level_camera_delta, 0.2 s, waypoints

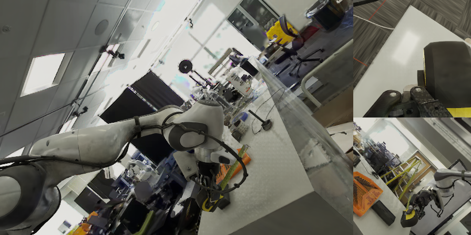R -193 312 672, -70 67 26, -2 -37 93, 50. Camera 408, -8 7 99, 66 75 0

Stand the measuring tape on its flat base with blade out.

R493504496488520519460
